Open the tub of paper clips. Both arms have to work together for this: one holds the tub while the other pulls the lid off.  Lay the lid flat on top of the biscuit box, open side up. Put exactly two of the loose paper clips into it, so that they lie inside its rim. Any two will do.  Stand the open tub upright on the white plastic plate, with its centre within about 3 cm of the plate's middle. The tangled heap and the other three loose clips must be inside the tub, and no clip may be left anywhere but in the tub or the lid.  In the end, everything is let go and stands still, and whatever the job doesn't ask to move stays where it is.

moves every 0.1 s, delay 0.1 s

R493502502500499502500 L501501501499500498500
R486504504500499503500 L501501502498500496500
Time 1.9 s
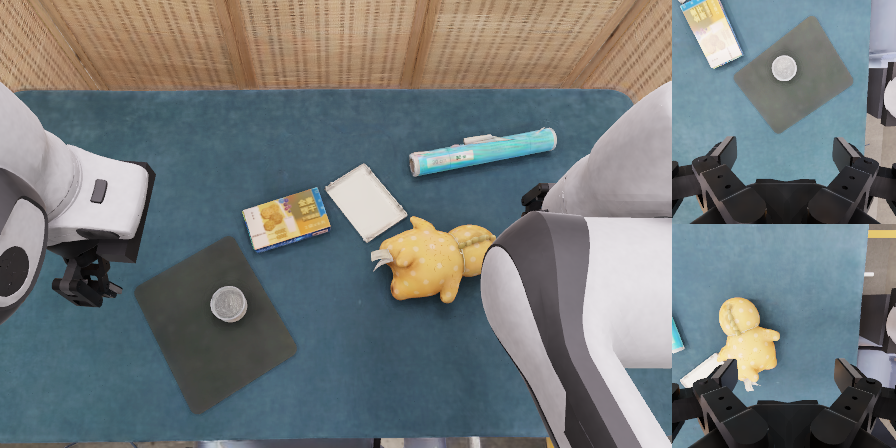C568 R557643293501600500499500400085e555558175 L435641297499600501493501400085e429559177

R468510510500498507500 L503503505495501492500
R451516516501497511500 L505505507493502488500
R435524521500496514500 L508507510489503482500
R426530524500495516500 L511509512485504479500
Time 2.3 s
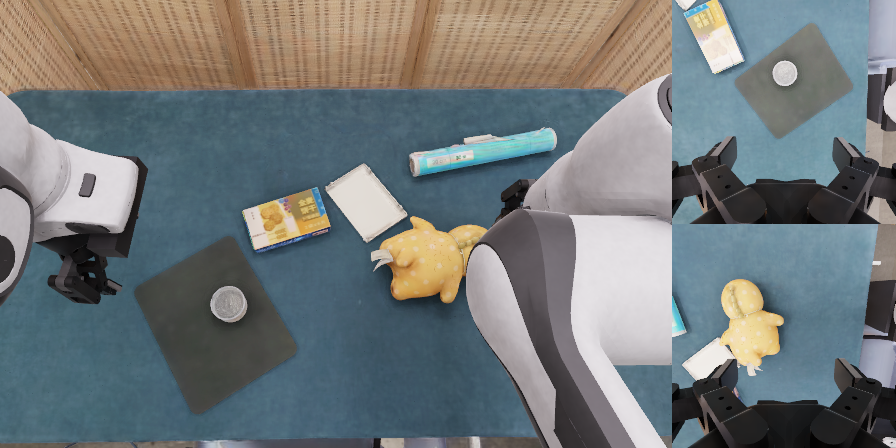C568 R548644295494600502501502400085e556557177 L435641298506600499493500400085e428558180

R421534525499494517500 L512510515483504476500
R421535525499494517500 L513510518482504475500
R421536524498495517500 L513510519482505474500
R421536523498495516500 L512510520482505474500
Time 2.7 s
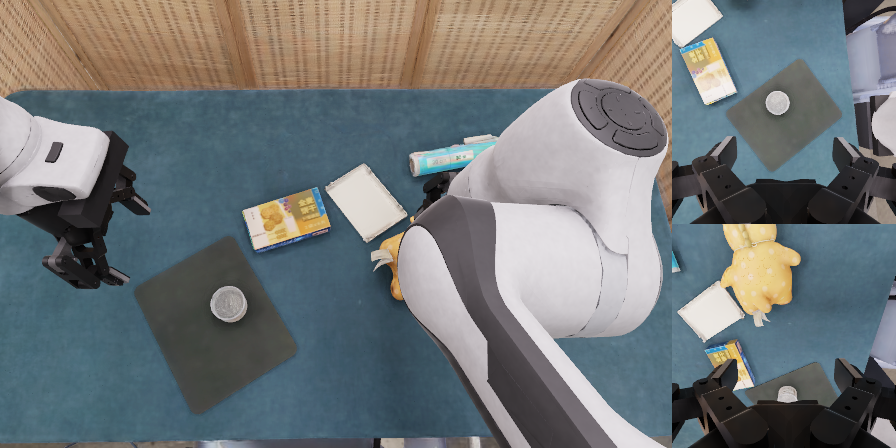C568 R525651301477597502507503400085e559553188 L438643300529595487489489401085e425553193

R421538520498496515500 L512510521482505474500
R421540518499497513500 L511510521482505474500
R422544513498498511500 L511509521483506474500
R423547508498500510500 L510509522483506475500
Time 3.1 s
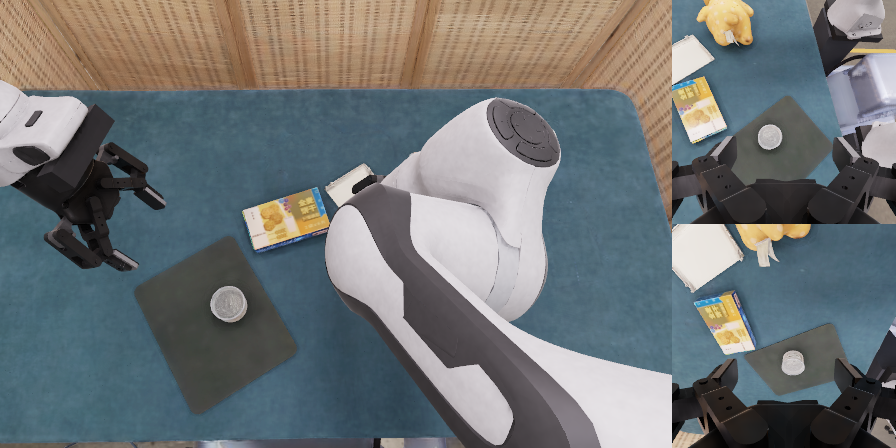C568 R501661305462592500510504401085e556551203 L441646304552581472482478404085e424551212

R425550502498501508500 L509509521486505478500
R427553497498502506500 L507508520487504481500
R429556492497504505500 L506506516490504485500
R431557489497505504500 L504504512493503488500
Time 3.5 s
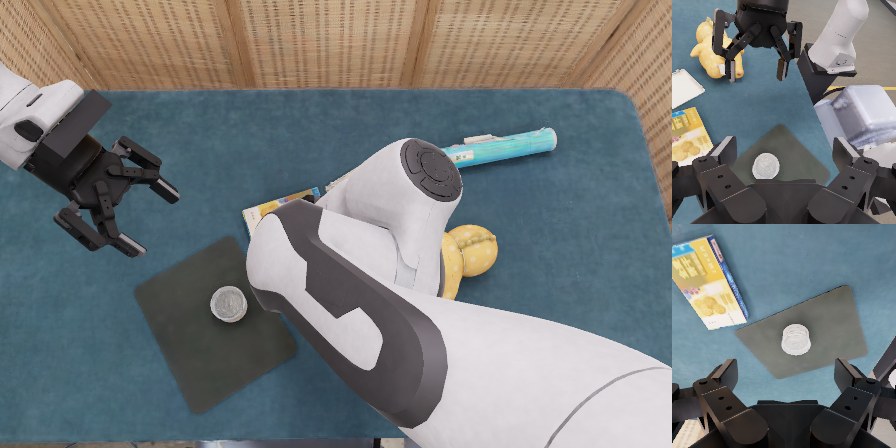C568 R479673303454589499508503400085e549551217 L443648308566563460473470408085e425552230

R436555489497505503500 L502501509495502492500
R441552490498504502500 L500499506497502494500
R454542495498504501500 L499497504498501496500
R465534499499503501500 L499497503499501496500
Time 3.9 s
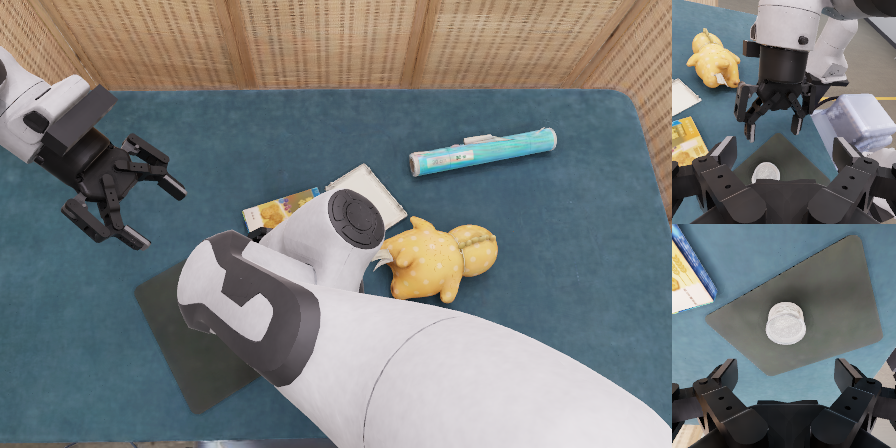C568 R461687296451587498504500400085e538554229 L444649310569558456470468410085e426554238

R479522504 L500498502499500497500
R488514507
R494508507
R496506505
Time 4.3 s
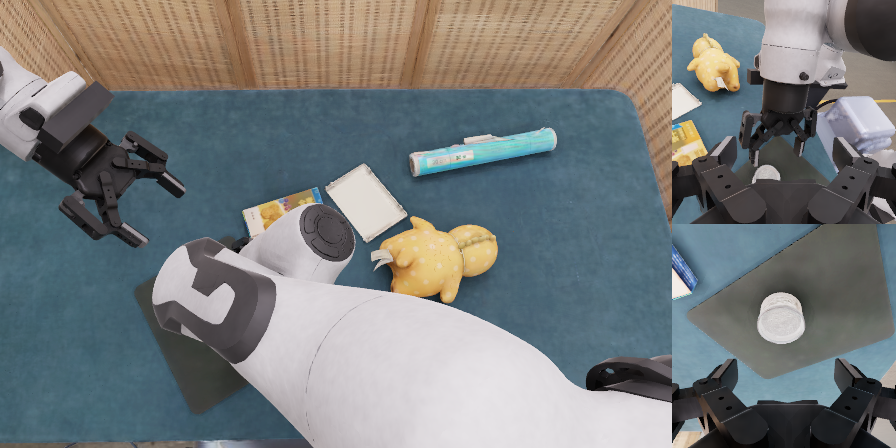C568 R455693295450587498503499400085e532558235 L444648311570556456469468410085e426554239

R497505504
R498506503
R498506502
R498505501
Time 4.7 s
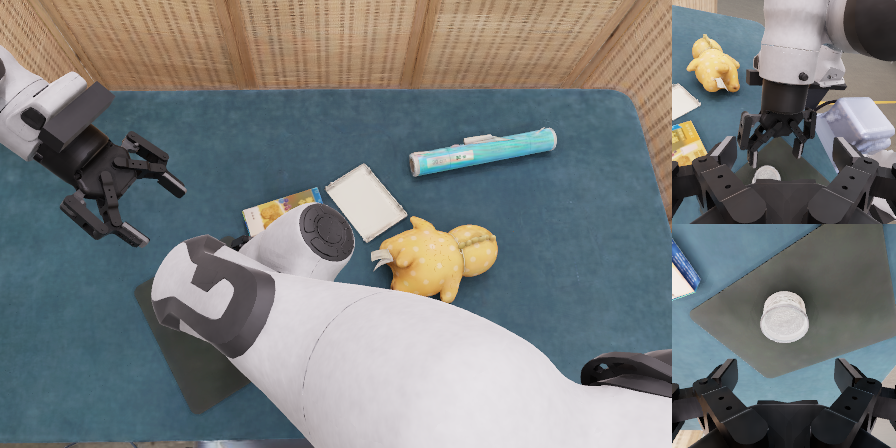C568 R454693296450586499502500400085e532558235 L444649311570555455468468411085e426555240

R498503501
hold
hold
hold
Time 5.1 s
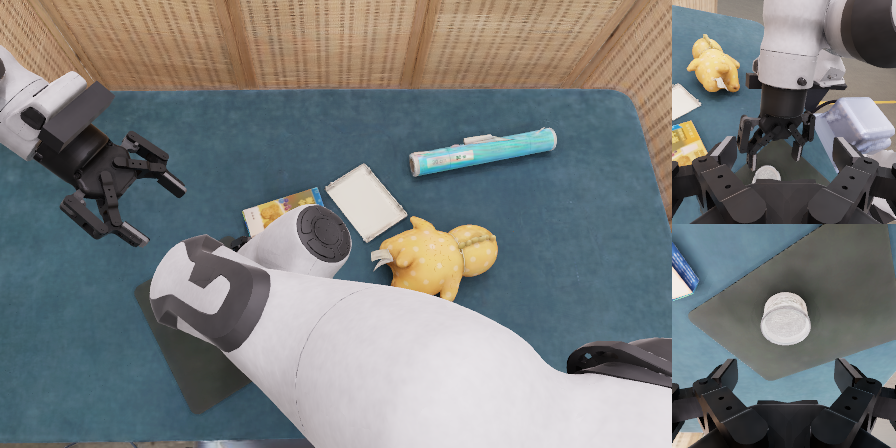C568 R454694297450587499502500400085e531559236 L444649311570555455468468411085e426555240

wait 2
R502502499500500503500
R503505499500500506500
R505514499500500512500
R507522500499499518500
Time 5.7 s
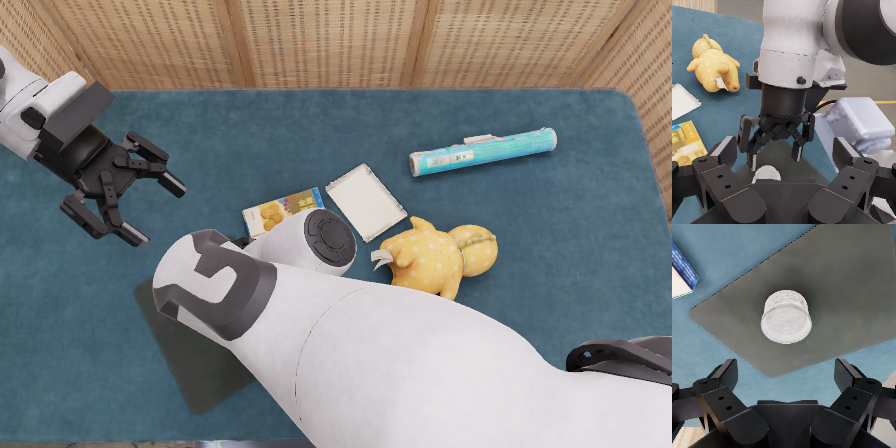C568 R454695296447585500501501400085e531559238 L444649311570555455468468411085e426555240

R505531500499499523500
R503535502499499524500
R500529504500499519500
R496526504500499514500
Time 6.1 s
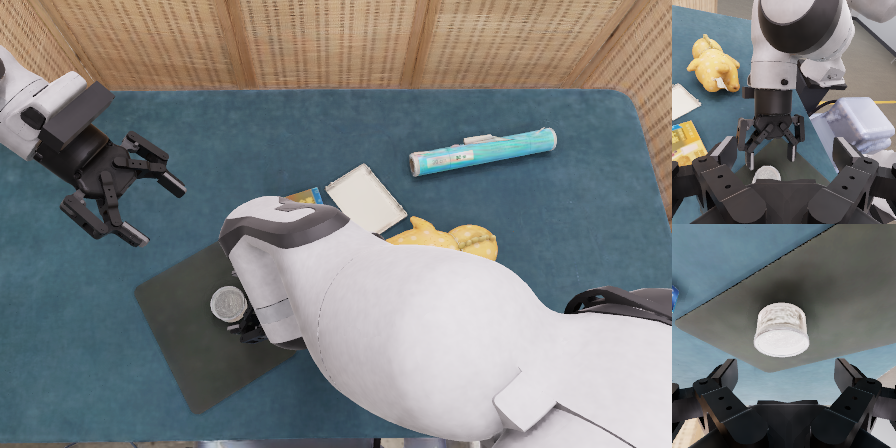C568 R456703295431572500500500400085e531562245 L444649311570555455468468411085e426555240

R492520505500499511500
R490516504500499509500
R491513504500499508500
R493511504500499507500
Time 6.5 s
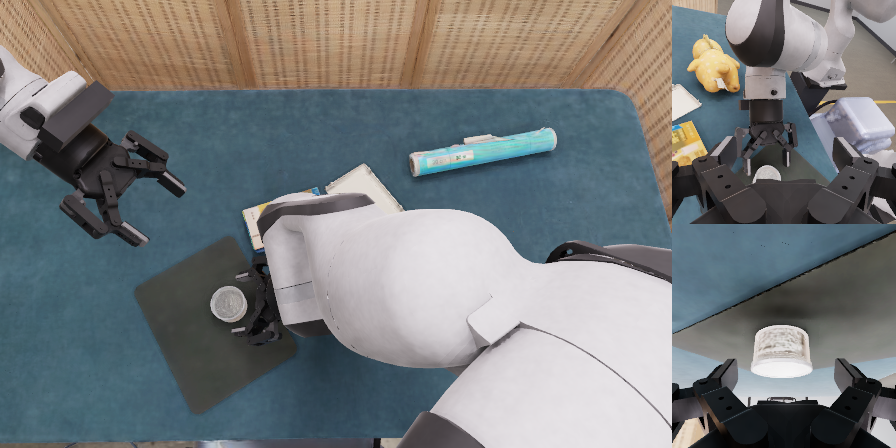C568 R455710295424565499501500400085e530567253 L444649311570555456468468411085e426555240

R495509504500499506500
R496508504500500505500
R496508504500500504500
R496508504500500503500
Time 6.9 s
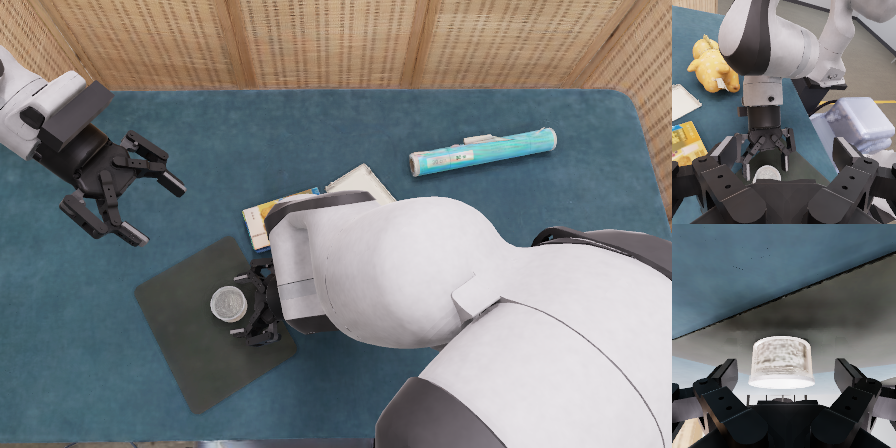C568 R454713295422562499501500400085e529570257 L444649311570555456468468411085e426555240

R496506503500500503500
R497504503500500503500
R498501503500499503500
R498499503
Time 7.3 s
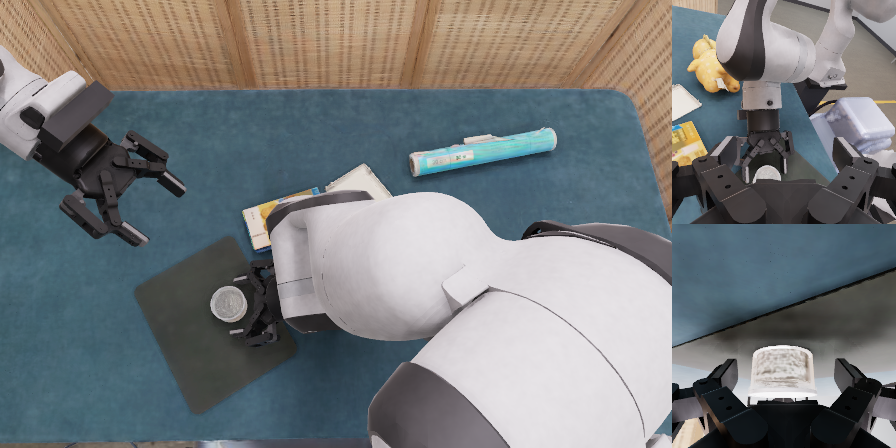C568 R453716296422562499501500400085e529572258 L444649311570555456468468411085e426555240

R499498503
R499498502
hold
hold
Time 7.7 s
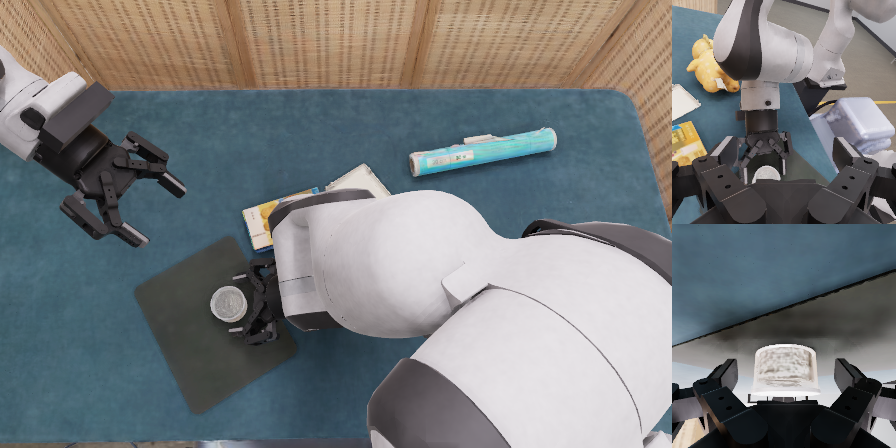C568 R453715296420561499501500400085e529572259 L444649311570555455468468411085e426555240

hold
hold
hold
hold
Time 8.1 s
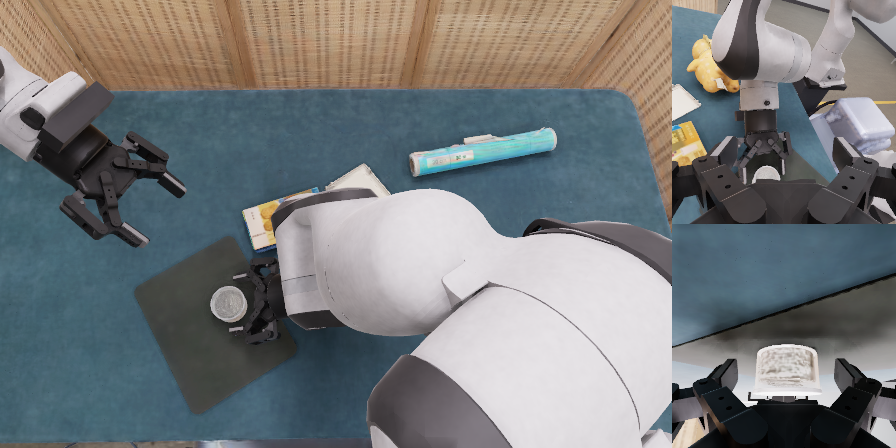C568 R453715297420560499501500400085e529573259 L444649311570555455469468411085e426555240

hold
hold
hold
hold
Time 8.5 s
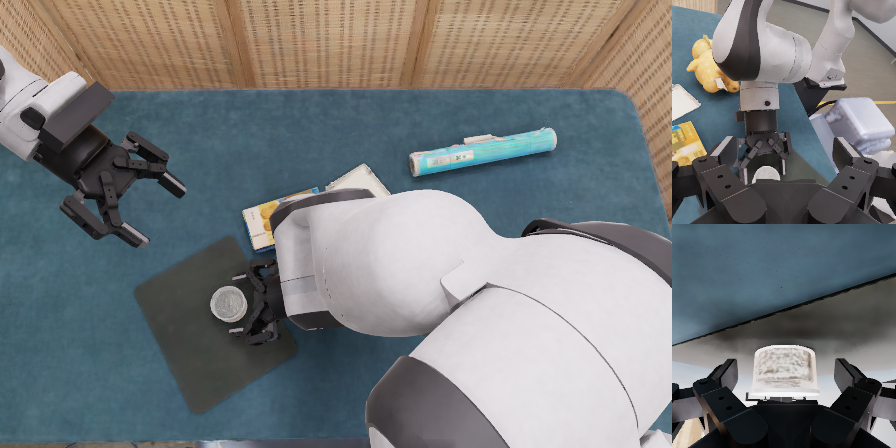C568 R453715296420560498502500400085e529573259 L444649311570555455468468411085e426555240

R500500501500501500460 L499501501500500498500
R500500500499501500460 L499501502500499497500
R500500500499501500460 L498502504500498493500
R500500500499501500460 L497503507501497489500
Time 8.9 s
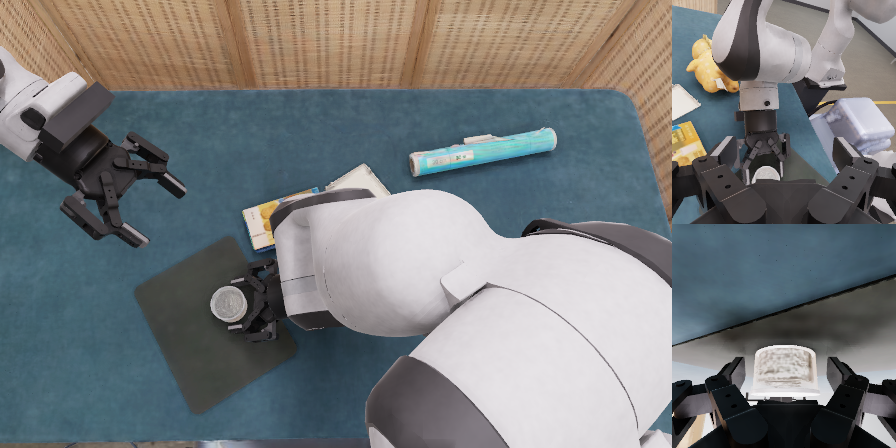C568 R453715296420560498502500400068e529573259 L444649311571555456469468411085e425555240

R500500500500501500460 L495504510501496483500
R500500500500500500460 L493506512500495479500
R500492500500500500460 L491508515500494475500
R500484500500500500460 L491510519501493473500
